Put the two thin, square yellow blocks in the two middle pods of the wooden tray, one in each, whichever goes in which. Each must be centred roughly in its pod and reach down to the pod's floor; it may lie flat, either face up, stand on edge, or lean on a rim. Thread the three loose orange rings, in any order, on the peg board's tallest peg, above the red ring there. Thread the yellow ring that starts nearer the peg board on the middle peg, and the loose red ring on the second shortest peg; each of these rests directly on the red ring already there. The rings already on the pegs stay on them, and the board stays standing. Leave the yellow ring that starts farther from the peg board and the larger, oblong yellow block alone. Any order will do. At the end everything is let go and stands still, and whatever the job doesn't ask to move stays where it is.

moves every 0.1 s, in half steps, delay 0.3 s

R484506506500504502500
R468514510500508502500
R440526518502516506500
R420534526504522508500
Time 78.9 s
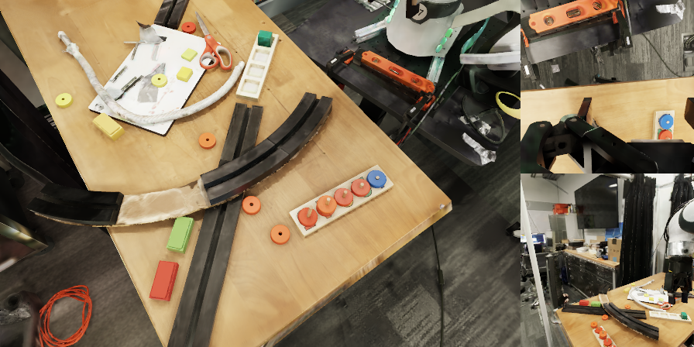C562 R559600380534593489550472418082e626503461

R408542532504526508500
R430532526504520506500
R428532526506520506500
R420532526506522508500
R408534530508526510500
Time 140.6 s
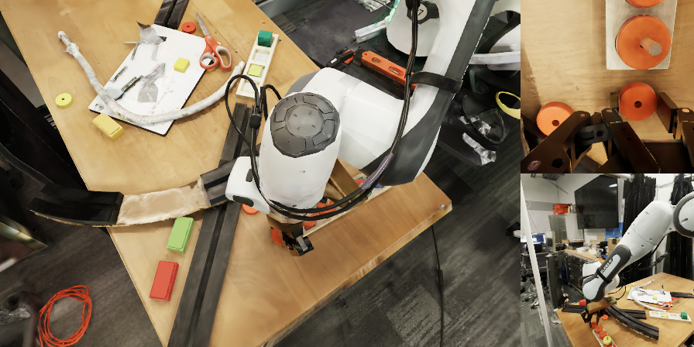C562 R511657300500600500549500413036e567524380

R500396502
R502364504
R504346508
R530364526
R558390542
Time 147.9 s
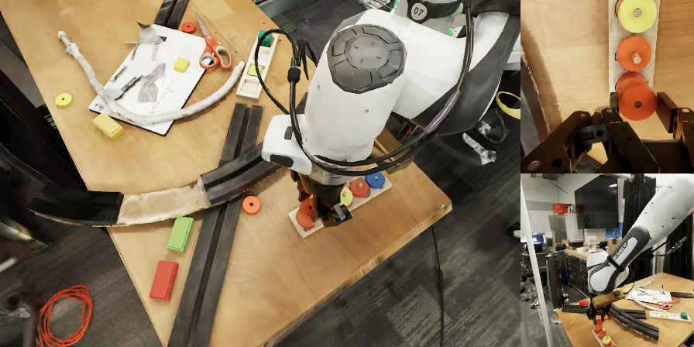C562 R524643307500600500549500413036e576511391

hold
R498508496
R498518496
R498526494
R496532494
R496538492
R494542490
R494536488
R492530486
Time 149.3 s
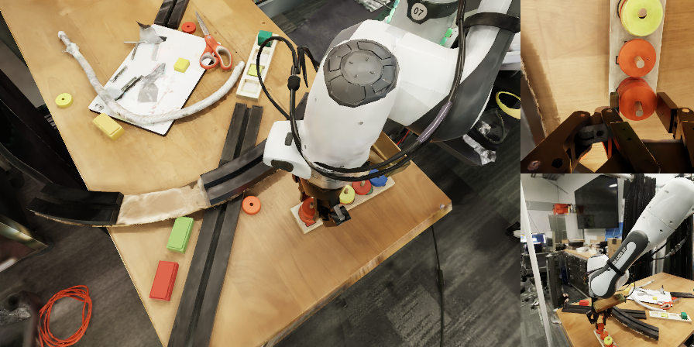C562 R525647309502600502549501413036e575513389

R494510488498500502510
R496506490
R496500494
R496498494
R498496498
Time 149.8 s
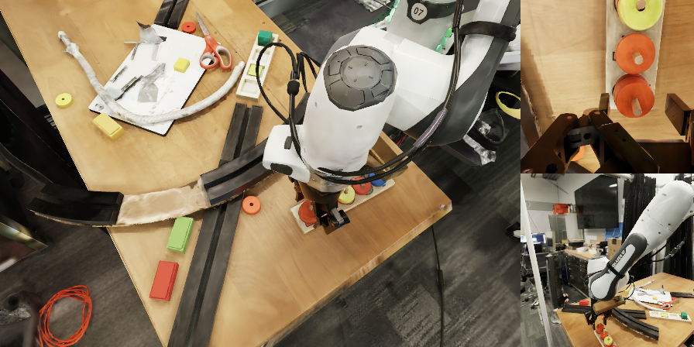C562 R524650308501600500549500413053e575513388

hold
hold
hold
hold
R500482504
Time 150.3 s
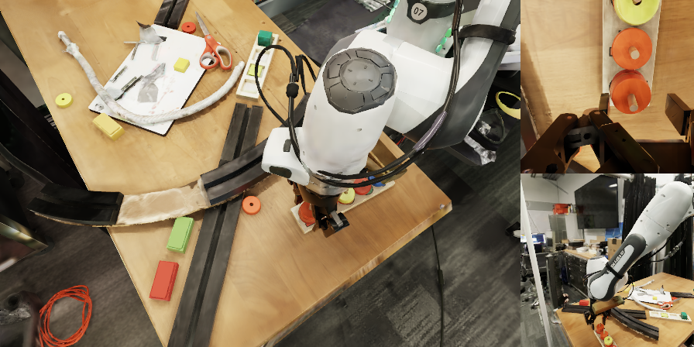C562 R524649306500600500549500413053e575514388

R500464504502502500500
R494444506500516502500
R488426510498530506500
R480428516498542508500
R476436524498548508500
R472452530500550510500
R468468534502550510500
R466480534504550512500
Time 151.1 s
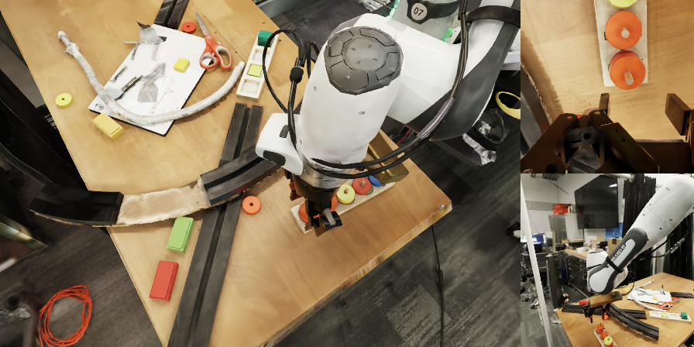C562 R520642305497600497536499407053e577512389

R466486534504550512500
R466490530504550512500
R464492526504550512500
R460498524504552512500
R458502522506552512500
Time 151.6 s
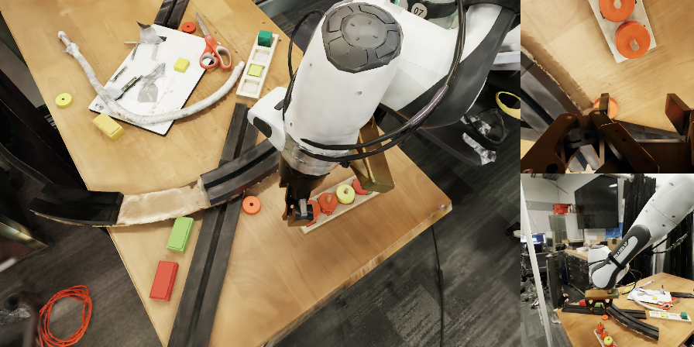C562 R512638308489599499504499400053e579511390

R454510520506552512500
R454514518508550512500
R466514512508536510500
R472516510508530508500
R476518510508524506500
